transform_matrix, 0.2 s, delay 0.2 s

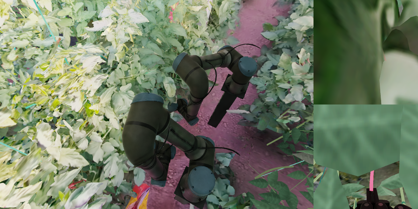R 461 40 349, 43 20 -88, -69 70 -18, 2. L 408 276 515, 38 -24 -89, -23 -96 16, 22. Camera 113 588 1715, 24 -44 -86, -88 -48 0
right matrix: -0.580 -0.695 0.426 0.461 -0.691 0.696 0.195 0.040 -0.432 -0.181 -0.884 0.349; gripper: 0.002
left matrix: 0.898 -0.229 0.377 0.408 -0.145 -0.960 -0.239 0.276 0.417 0.160 -0.895 0.515; gripper: 0.022

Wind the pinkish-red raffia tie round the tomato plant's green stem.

right matrix: -0.814 -0.213 0.540 0.513 -0.206 0.976 0.074 0.080 -0.543 -0.051 -0.838 0.418; gripper: 0.000
left matrix: 0.890 -0.128 0.438 0.408 -0.075 -0.988 -0.136 0.320 0.450 0.088 -0.888 0.654
